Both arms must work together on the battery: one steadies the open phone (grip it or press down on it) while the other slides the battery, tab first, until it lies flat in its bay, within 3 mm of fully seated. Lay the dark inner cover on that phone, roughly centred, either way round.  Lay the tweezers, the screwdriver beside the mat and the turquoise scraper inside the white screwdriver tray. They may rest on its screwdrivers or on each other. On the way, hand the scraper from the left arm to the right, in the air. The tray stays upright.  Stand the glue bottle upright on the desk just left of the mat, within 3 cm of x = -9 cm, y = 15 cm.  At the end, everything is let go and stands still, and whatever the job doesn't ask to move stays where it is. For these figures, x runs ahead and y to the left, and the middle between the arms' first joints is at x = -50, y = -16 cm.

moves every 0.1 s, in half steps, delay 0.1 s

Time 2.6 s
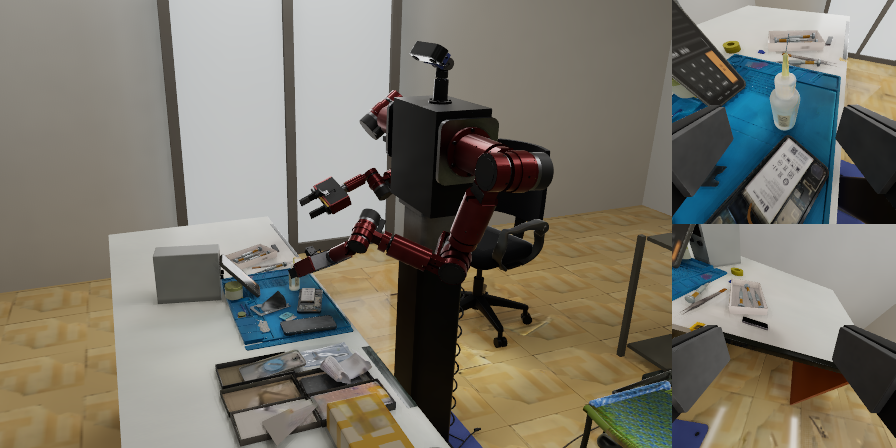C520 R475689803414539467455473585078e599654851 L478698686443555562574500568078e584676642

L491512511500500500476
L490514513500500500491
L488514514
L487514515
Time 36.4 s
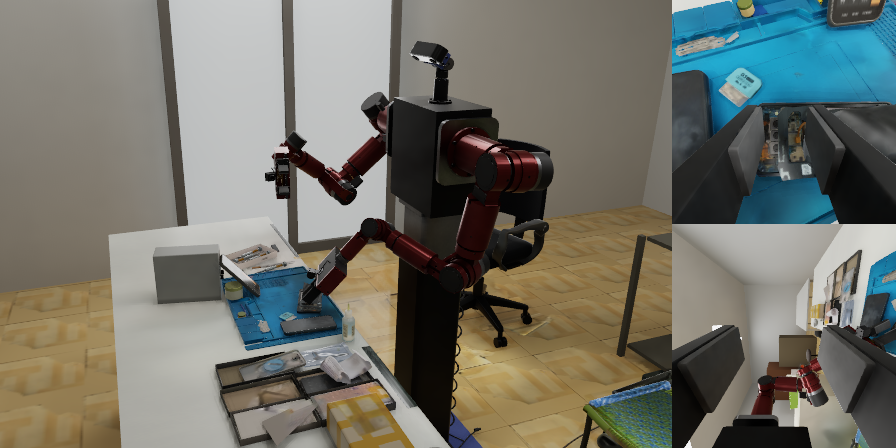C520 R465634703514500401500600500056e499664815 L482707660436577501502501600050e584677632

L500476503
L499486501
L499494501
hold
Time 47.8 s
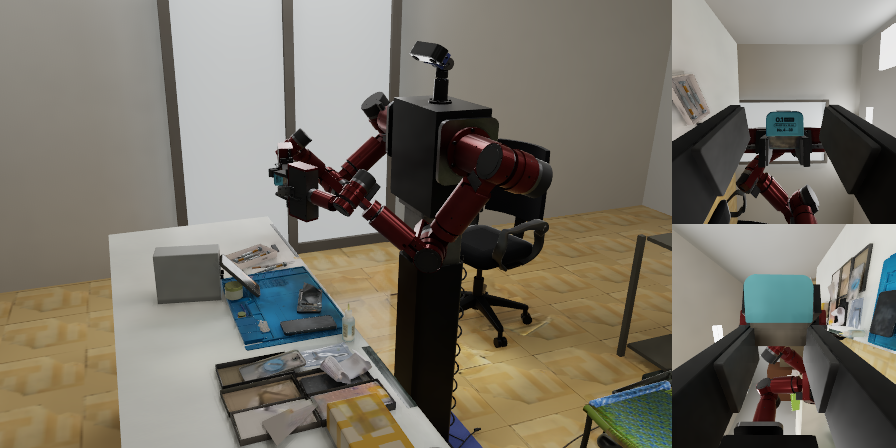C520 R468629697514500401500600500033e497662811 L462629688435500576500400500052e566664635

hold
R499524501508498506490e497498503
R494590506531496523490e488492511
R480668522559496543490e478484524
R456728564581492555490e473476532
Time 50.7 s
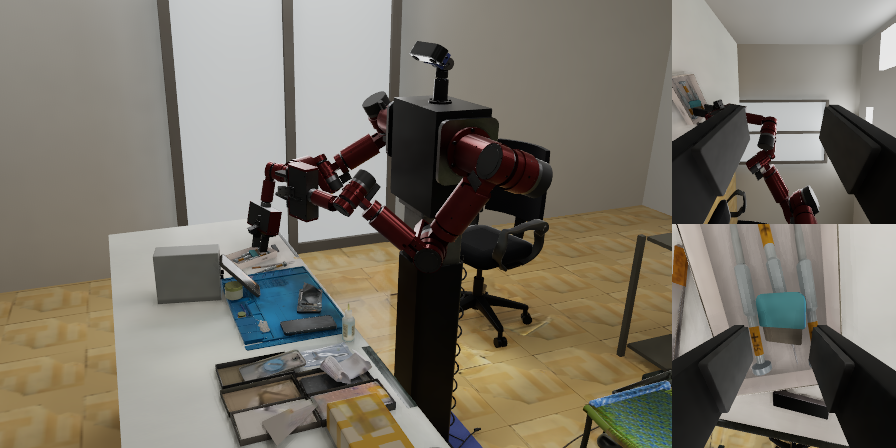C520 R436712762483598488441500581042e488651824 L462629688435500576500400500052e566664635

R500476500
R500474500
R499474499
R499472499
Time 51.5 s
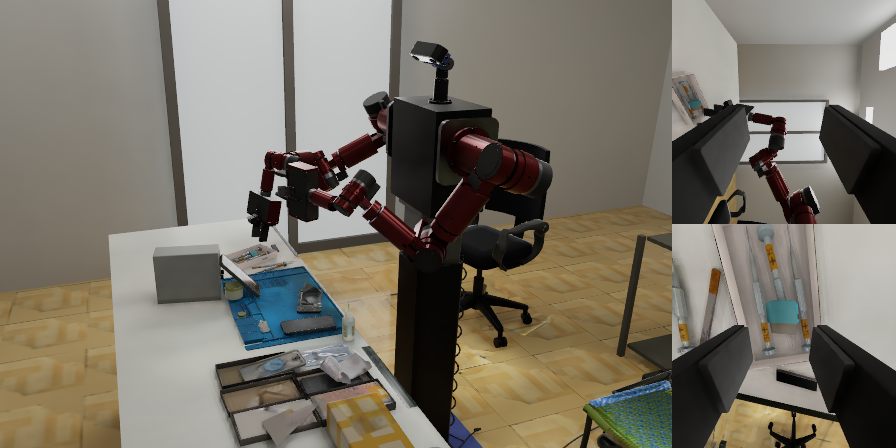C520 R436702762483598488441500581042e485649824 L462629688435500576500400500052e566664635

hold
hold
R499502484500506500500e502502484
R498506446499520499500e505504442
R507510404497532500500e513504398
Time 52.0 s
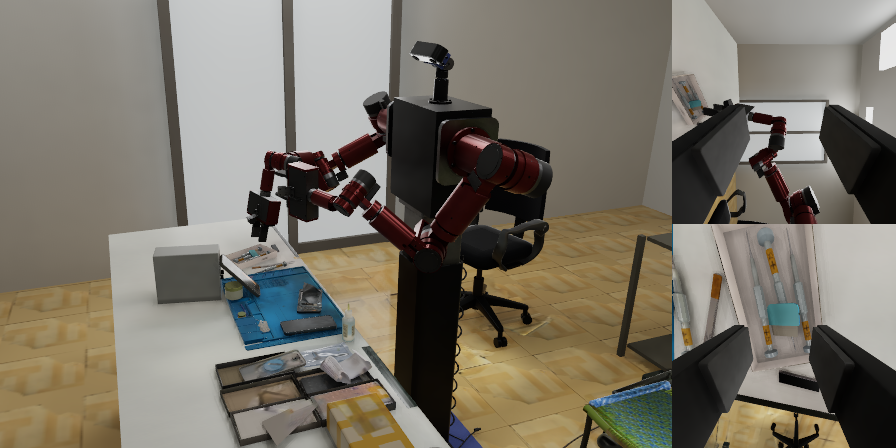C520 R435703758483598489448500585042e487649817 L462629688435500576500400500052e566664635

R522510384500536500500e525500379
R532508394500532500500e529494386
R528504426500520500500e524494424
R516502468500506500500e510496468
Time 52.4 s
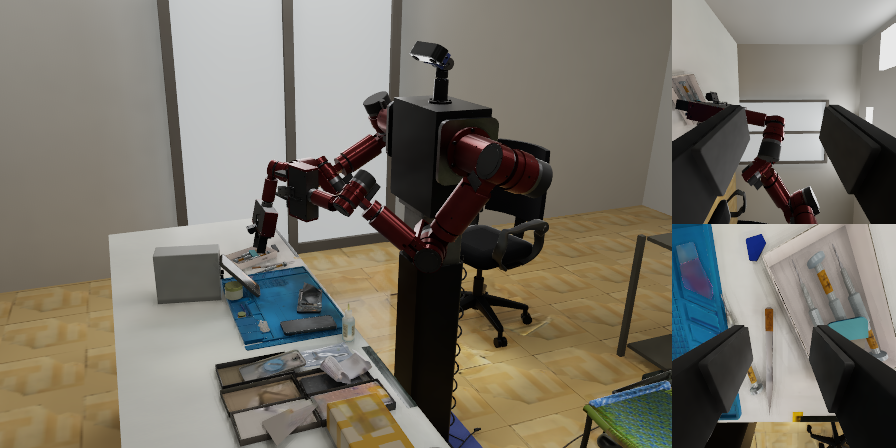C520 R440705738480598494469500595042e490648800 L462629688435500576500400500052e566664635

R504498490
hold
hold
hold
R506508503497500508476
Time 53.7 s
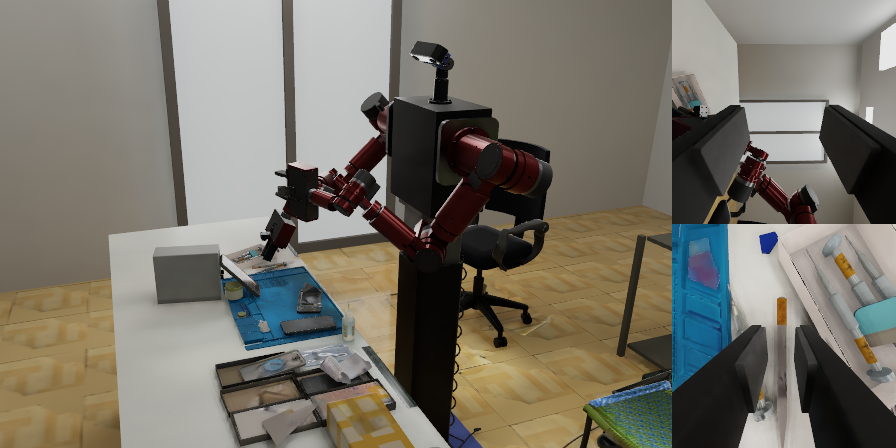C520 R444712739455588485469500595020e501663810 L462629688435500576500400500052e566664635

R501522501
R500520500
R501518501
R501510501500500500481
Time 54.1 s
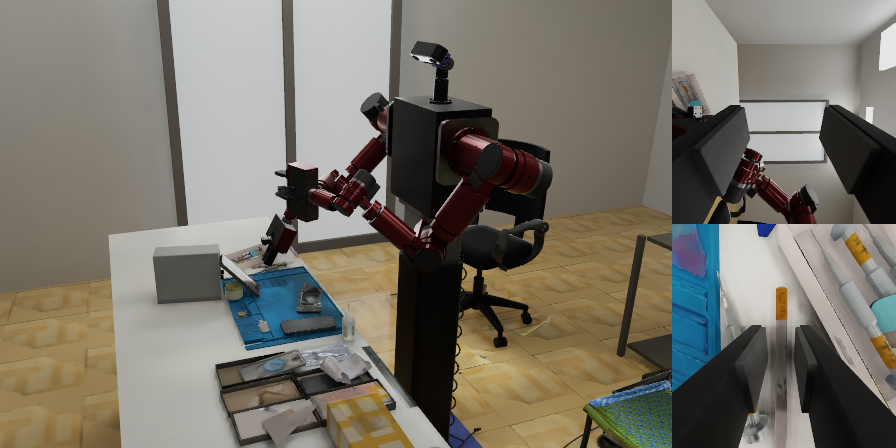C520 R445716739455588485469500595020e502664811 L462629688435500576500400500052e566664635

R500504500500500500481
R499502501500502500493
R499500501500502500493
R500500500500500500493
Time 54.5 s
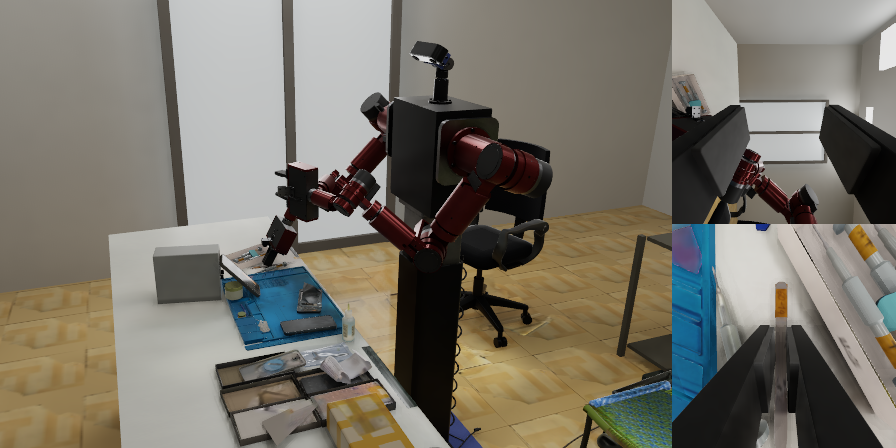C520 R444716739455588486469500595008e502664811 L462629688435500576500400500052e566664635

R500492500
R500484500
R500480500
R500478500
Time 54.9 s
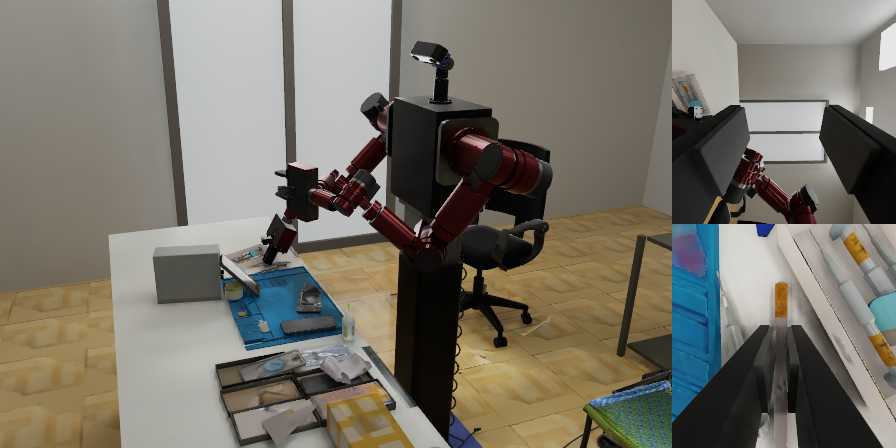C520 R445714739455588486469500595008e501664811 L462629688435500576500400500052e566664635

R499476499
R499476499
R499478499
R499478499
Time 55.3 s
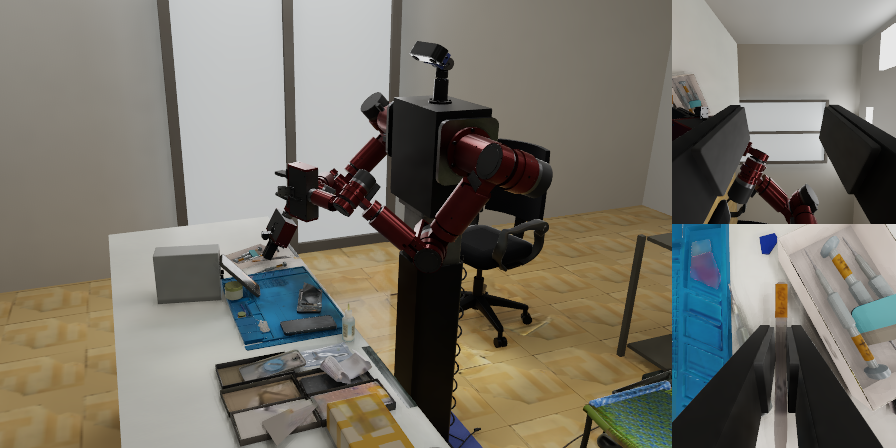C520 R445709739455588486469500595008e500663810 L462629688435500576500400500052e566664635

R499478499
R499478499
R500488500
hold
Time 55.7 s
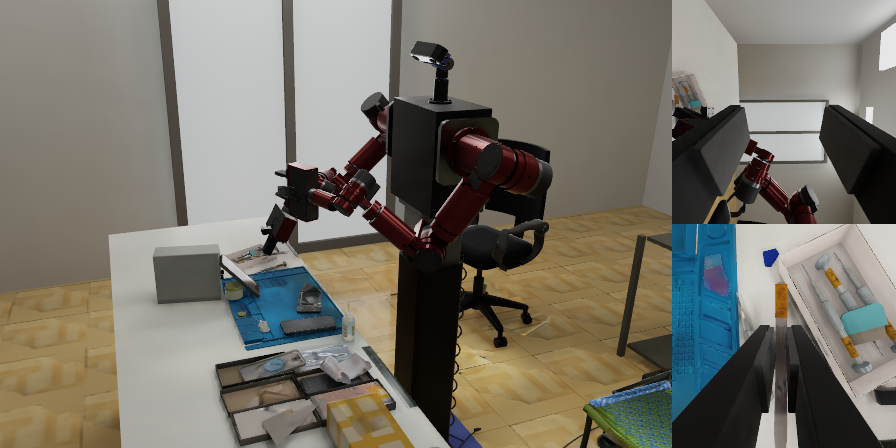C520 R445706739455588485469500595008e499662810 L462629688435500576500400500052e566664635

hold
hold
R493502501500496500493e494496506
R476506509503486497493e481488518
R454508522506476497493e467476532
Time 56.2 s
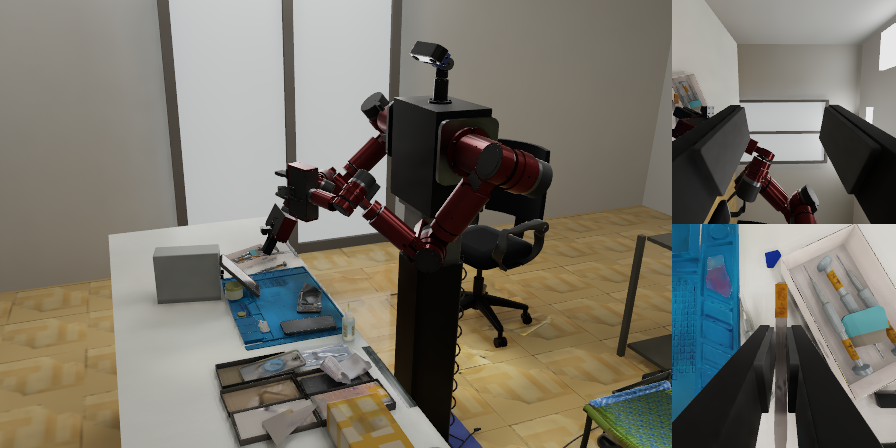C520 R443706739457589484464500593008e497660813 L462629688435500576500400500052e566664635

R437506533504472499493e457466547
R426500544501472499493e454458556
R420490550499474501493e458454557
R424482548497478503493e465456553
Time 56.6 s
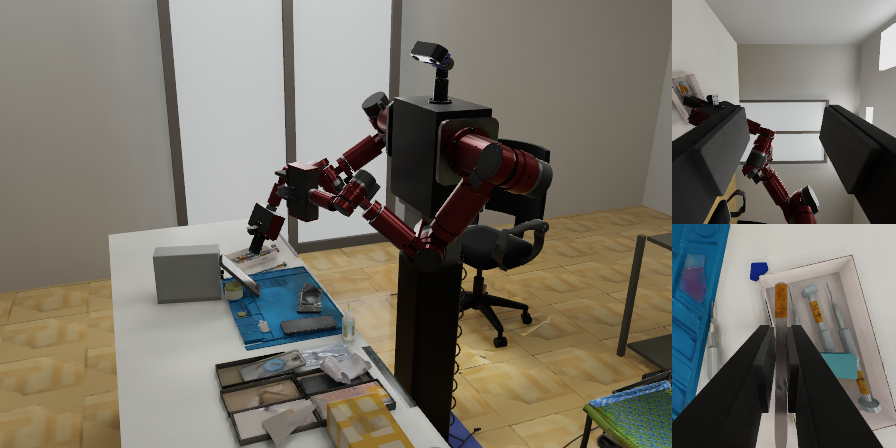C520 R429707746463589475443500582008e489653821 L462629688435500576500400500052e566664635

R436480543497486503493e474464542
R457482528497492503493e484476527
R481492512e496490513
R496498504
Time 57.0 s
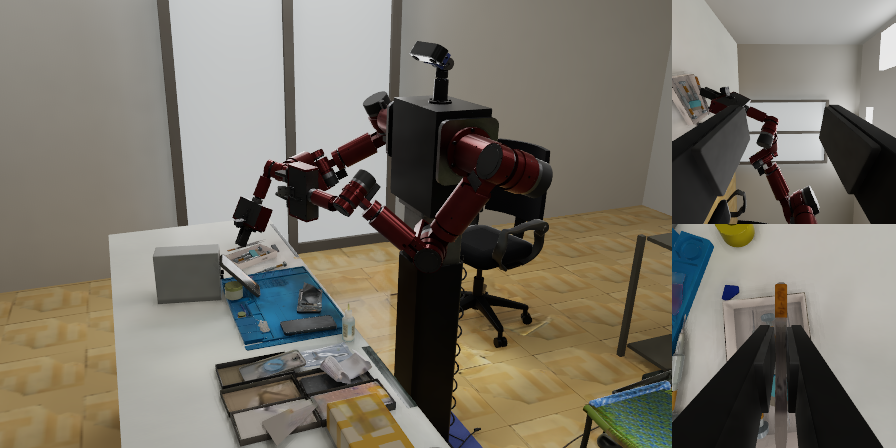C520 R420704752464588470437500578008e485648828 L462629688435500576500400500052e566664635

hold
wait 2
R500510500
R500518500
R501524501
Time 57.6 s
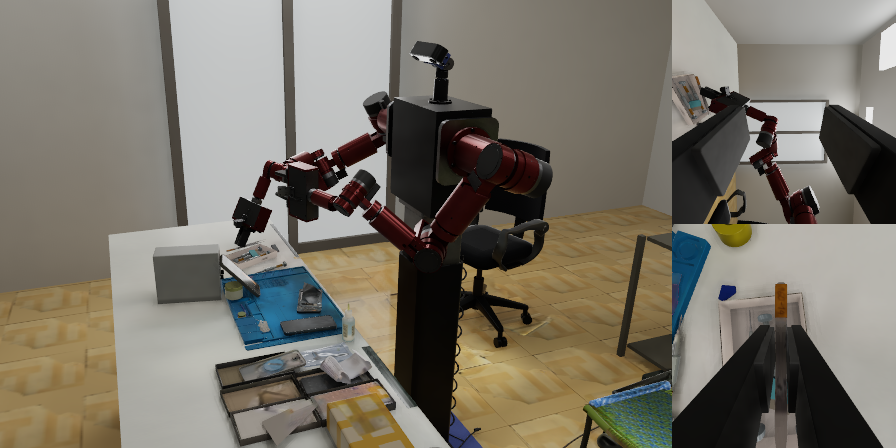C520 R420706752464588470437500578008e485648828 L462629688435500576500400500052e566664635

R500524500
R501524499
R501522499
R501512501500500500514
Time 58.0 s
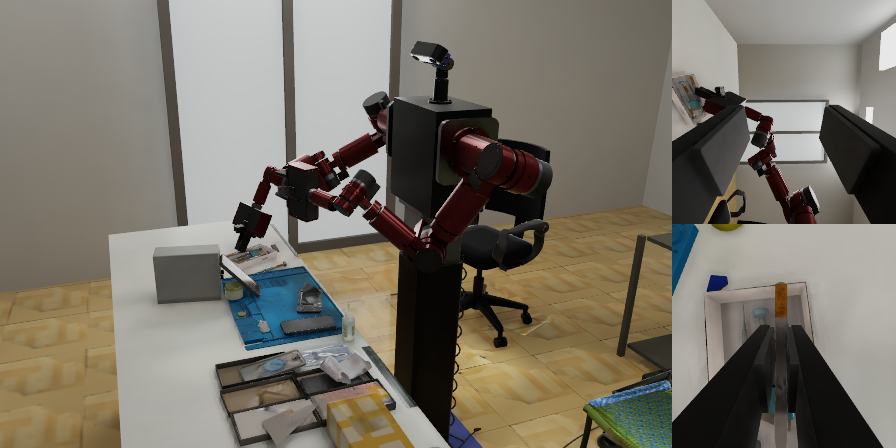C520 R420710752464588470437500578008e486649827 L462629688435500576500400500052e566664635

R501502501500500500512
hold
hold
hold
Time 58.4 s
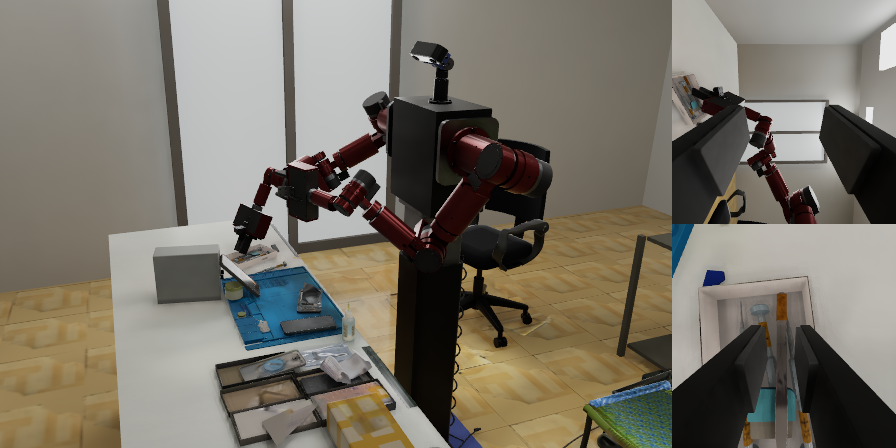C520 R420711752464588470437500578020e487650827 L462629688435500576500400500052e566664635

hold
R500492500
R500482500
R499478499500500500524
R499476499500500500524
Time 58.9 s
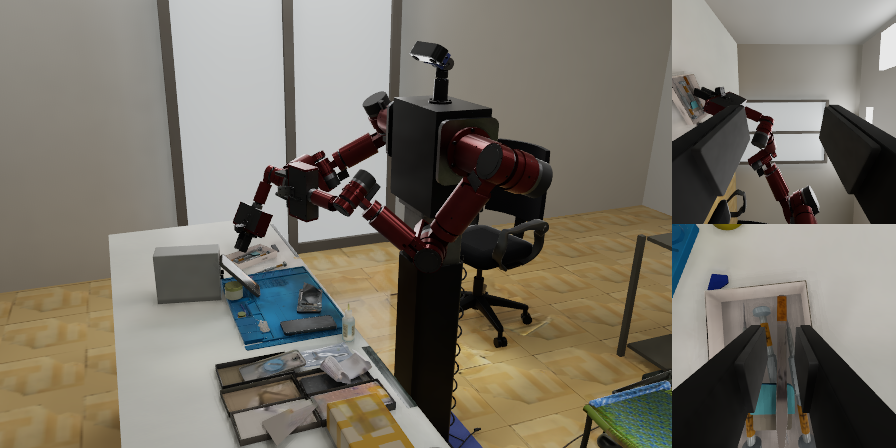C520 R420708752464588471437500578035e486649828 L462629688435500576500400500052e566664635

R499474499500500500509
R500474500
R500476500
R499478499
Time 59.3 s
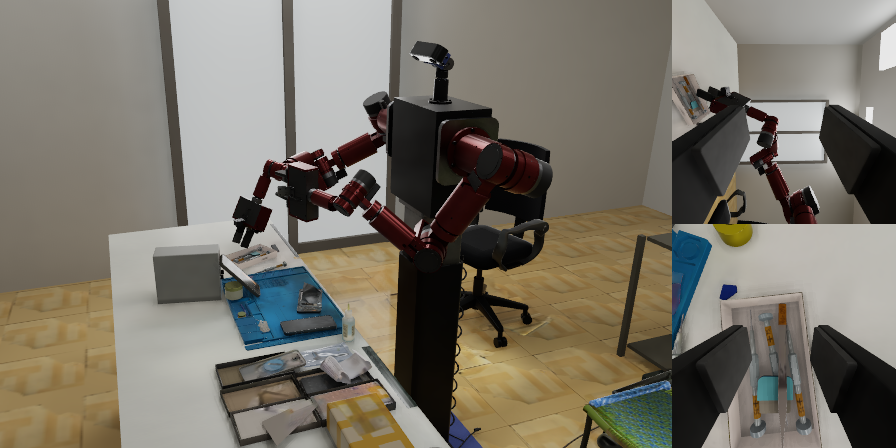C520 R420703752464589471437500578044e485647828 L462629688435500576500400500052e566664635

R499488499
hold
hold
hold
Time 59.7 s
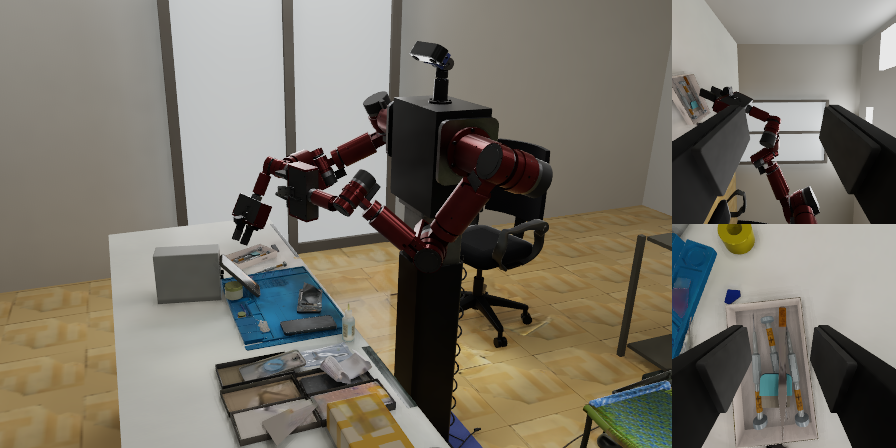C520 R420701752464588471437500578044e485648826 L462629688435500576500400500052e566664635

R520506486e506510492
R566516453504500499500e518528469
R614522423506500494500e532546444
R637514406e545554431
R626500417499502499500e548548437
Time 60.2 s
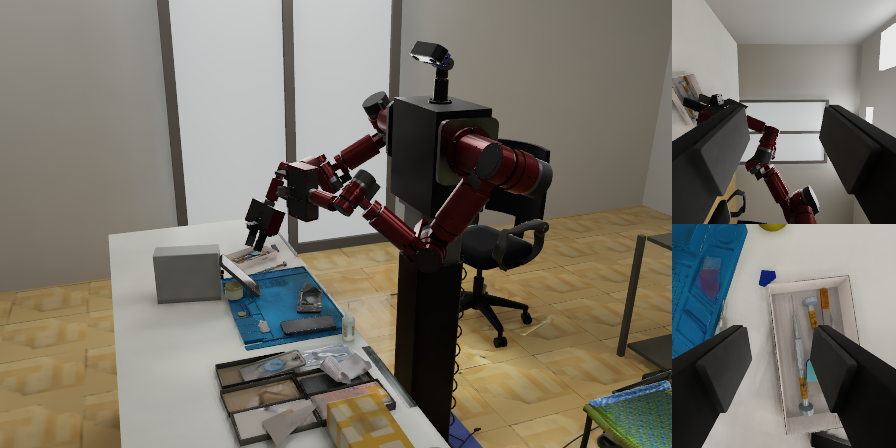C520 R440704739465590474438499579044e490653820 L462629688435500576500400500052e566664635

R587494446497504497500e535530458
R537498475e516512482
R507500493
hold
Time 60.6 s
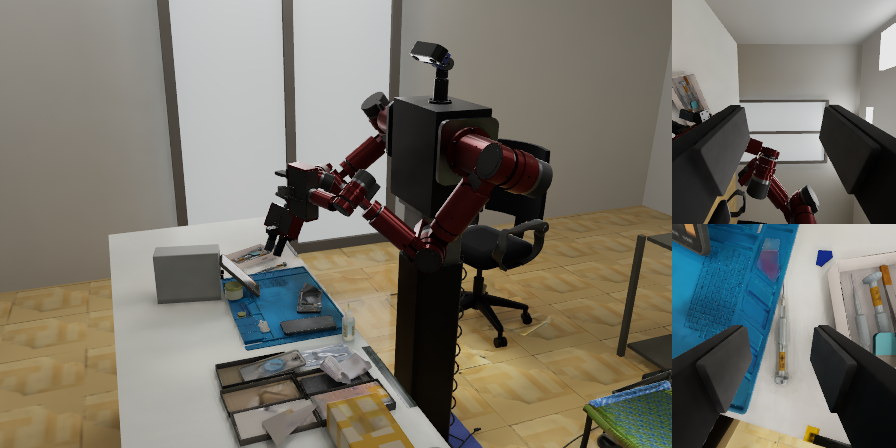C520 R451703733465590474440500580044e495658813 L462629688435500576500400500052e566664635

hold
hold
R506508503501500501474
R510516507500500500474
R511522509500502500490
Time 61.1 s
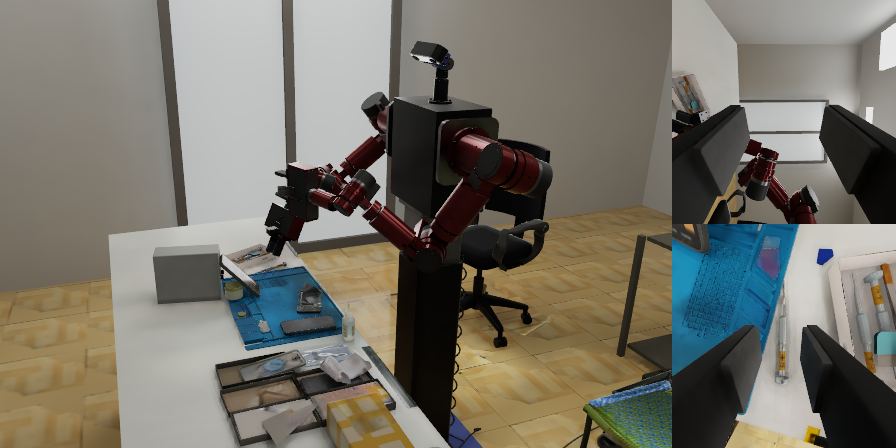C520 R452705733465590474440500580021e496659814 L462629688435500576500400500052e566664635

R511524509
R513524507
R511522509
R507522507
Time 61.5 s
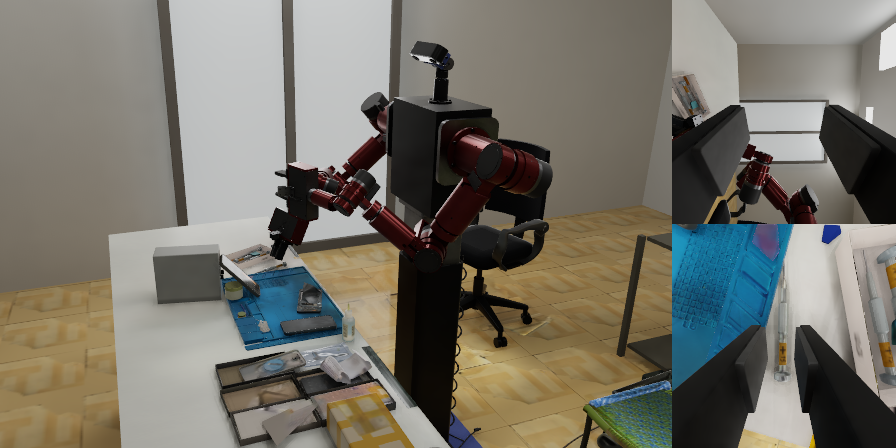C520 R454710735465590474441500580020e498662816 L462629688435500576500400500052e566664635

R504524504
R503522503
R503520503
R501520501
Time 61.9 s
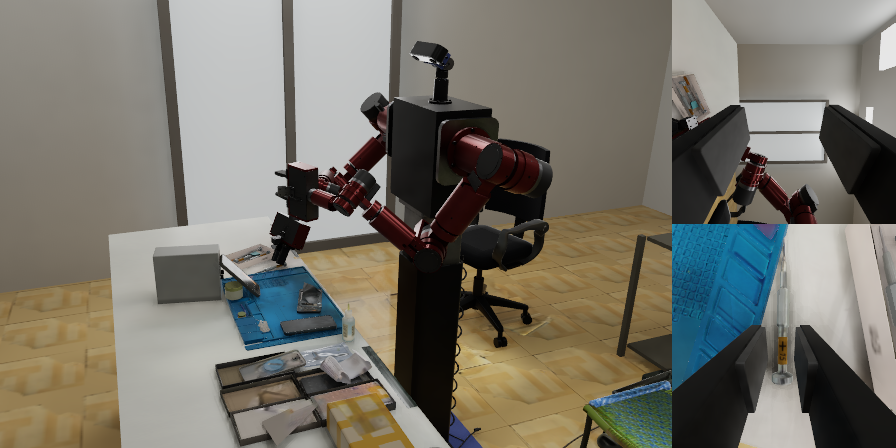C520 R454714735465590474440500580020e500663817 L462629688435500576500400500052e566664635

R500520500
R500512500
R500504500500500500480
R500500500500500500480
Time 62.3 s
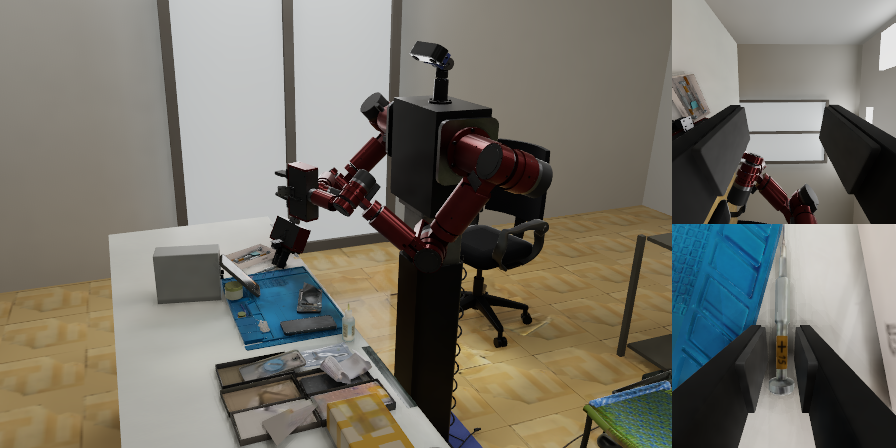C520 R454716735465590474441500580007e500664817 L462629688435500576500400500052e566664635

R500500500500500500494
R500500500500500500494
R500500500500500500494
R500492500
R500484500
R500480500
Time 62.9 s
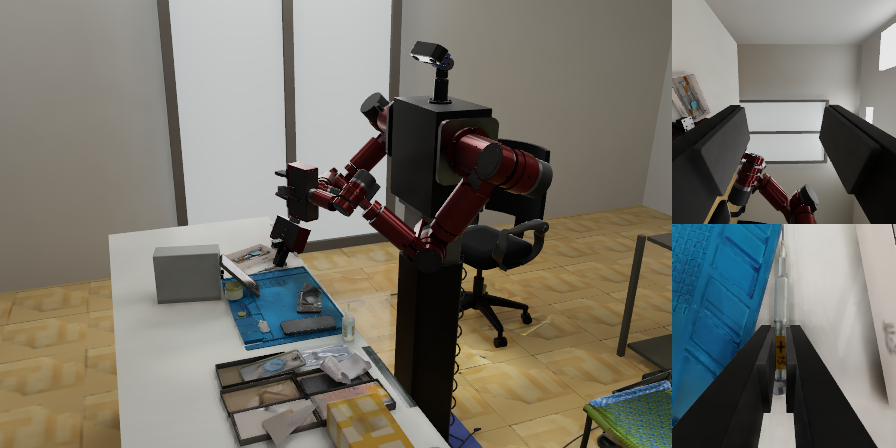C520 R455715735465590474441500580007e500663817 L462629688435500576500400500052e566664635

R500478500
R499478499
R499478499
R500478500
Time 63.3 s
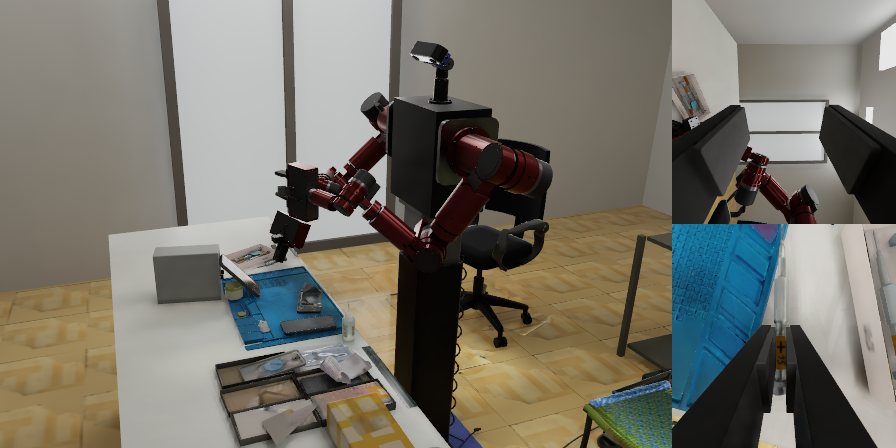C520 R455711735465590474441500580007e499662816 L462629688435500576500400500052e566664635

R499480499
R499488499
R500496500
hold
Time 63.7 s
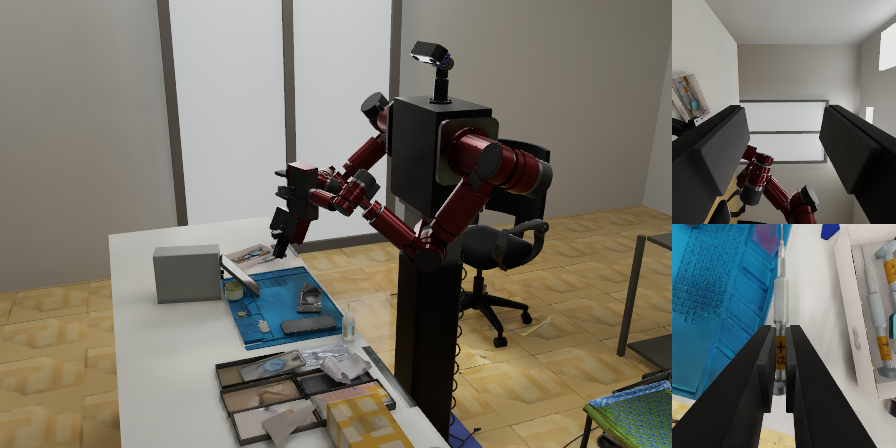C520 R455708735465590474440500580006e497661818 L462629688435500576500400500052e566664635

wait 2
R480502522500494500494e487492524
R437504572501482499494e463468577
R405494614501476499494e453448615
R416484603500486503495e467452598
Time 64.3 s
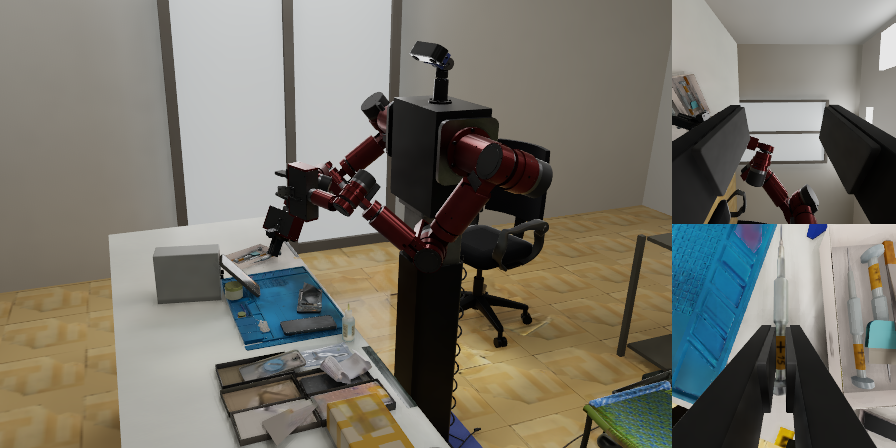C520 R445708747470590469430501572006e494658827 L462629688435500576500400500052e566664635

R457488553e488476548
R490496515
hold
hold
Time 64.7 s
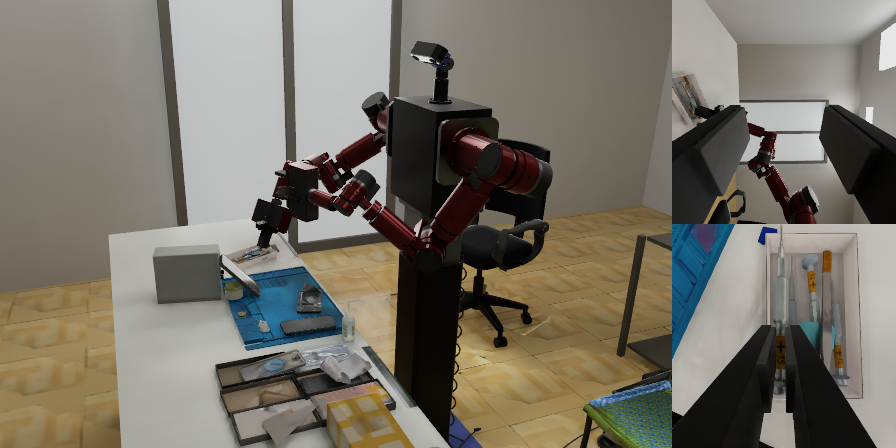C520 R439707754469590469429500571006e491653836 L462629688435500576500400500052e566664635

hold
R500510500
R500518500
R500520500
R500518500
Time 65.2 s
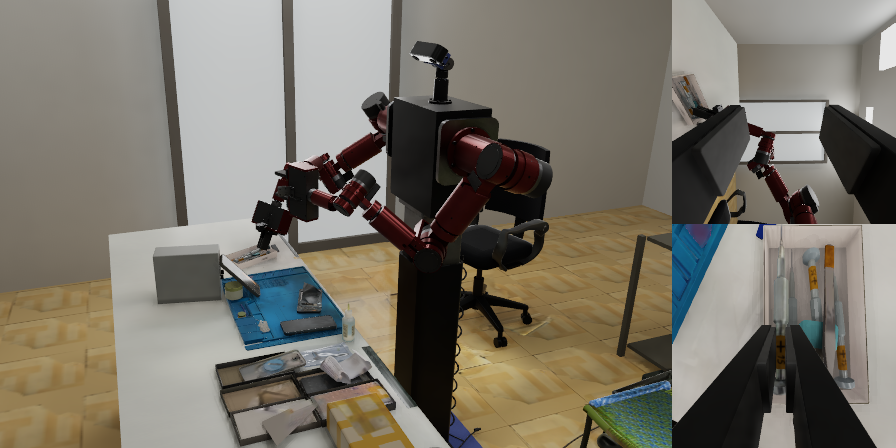C520 R439709754469590469430500571006e491654836 L462629688435500576500400500052e566664635

R501510499500498500514
R501504499500498500512e496492504
Re494492503
hold
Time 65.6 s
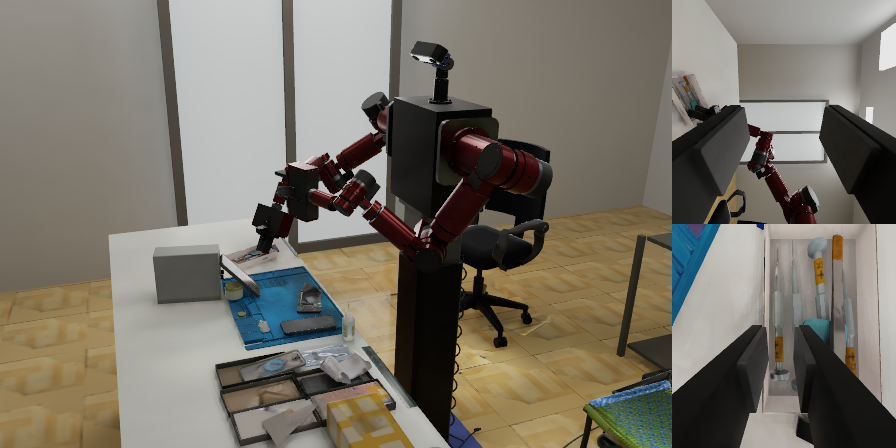C520 R439711754469590469429500570018e491653836 L462629688435500576500400500052e566664635

hold
hold
R500492500
R500482500
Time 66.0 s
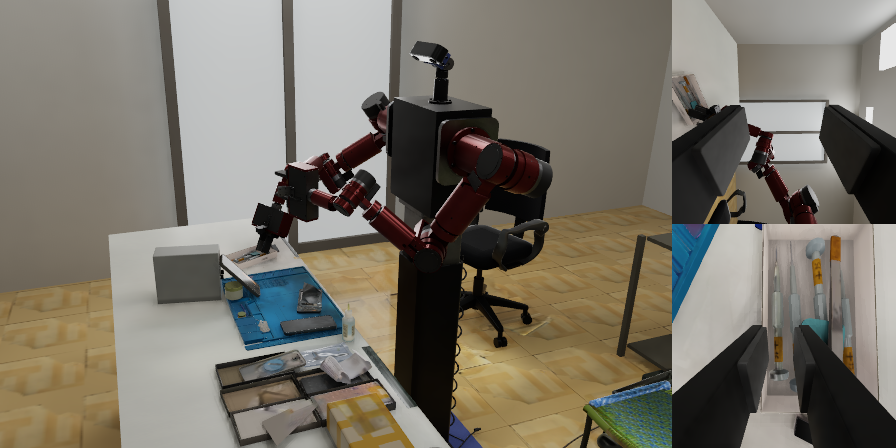C520 R439710754469590469429500570018e491653836 L462629688435500576500400500052e566664635

R500478500
R500478500
R499476501500502500540
R497476500500502500540
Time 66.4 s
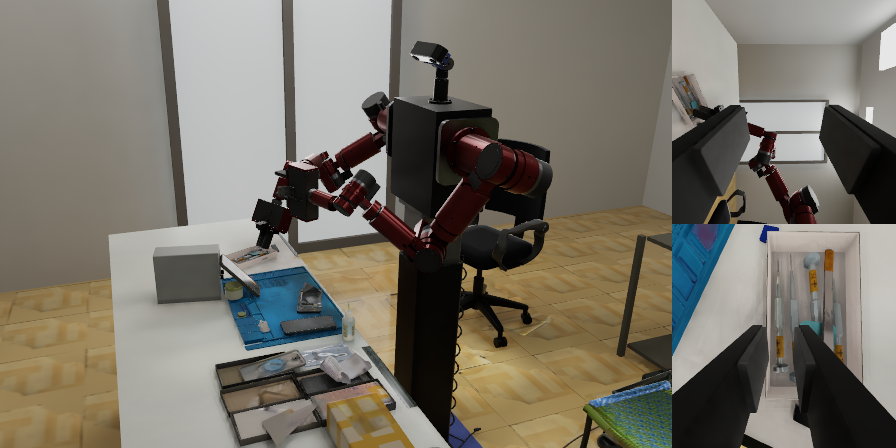C520 R439706754469590469429500571034e489652836 L462629688435500576500400500052e566664635

R499476499500500500540
R500476500500500500523
R499476499500500500508
R499476499
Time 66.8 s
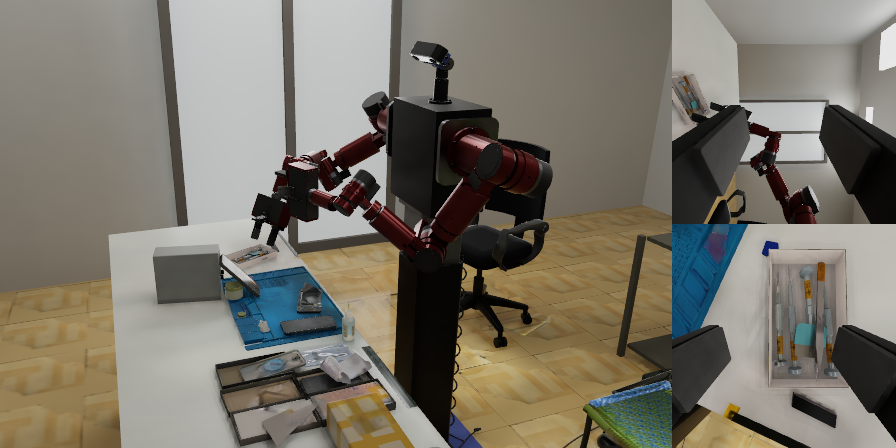C520 R439701754469590470429500571077e488650836 L462629688435500576500400500052e566664635

R499478499
R500480500
R500488500
R499496499
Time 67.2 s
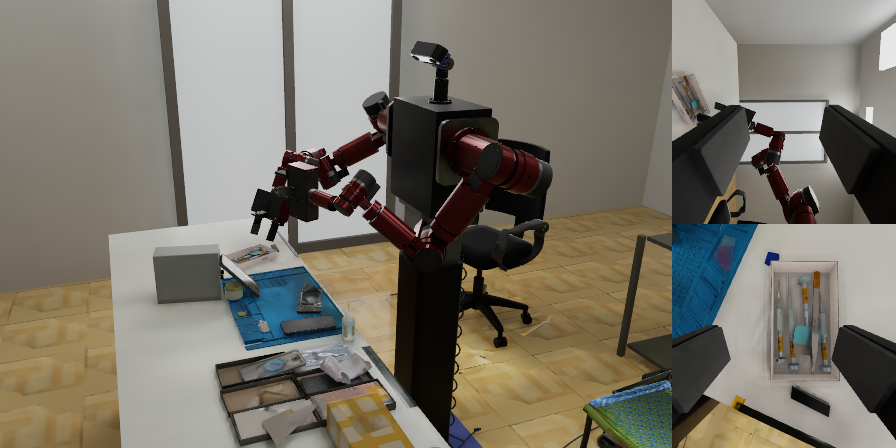C520 R439697754469590469429500571077e487649836 L462629688435500576500400500052e566664635

hold
hold
hold
hold
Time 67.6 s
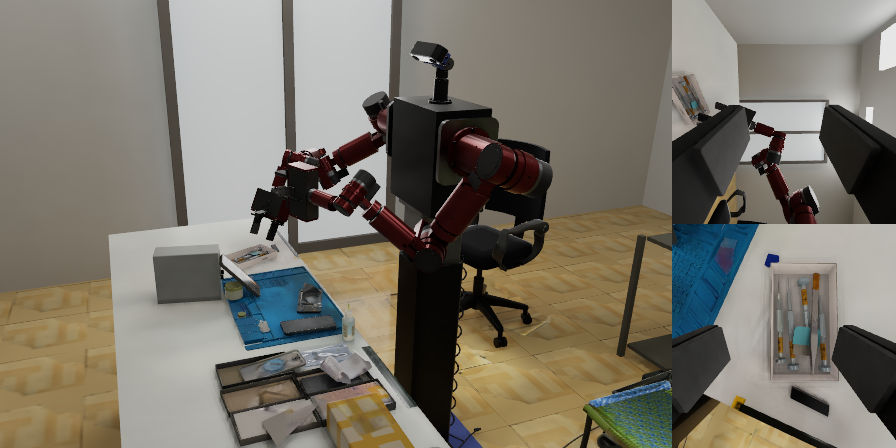C520 R439697754469590469429500571077e487648836 L462629688435500576500400500052e566664635

hold
hold
hold
hold
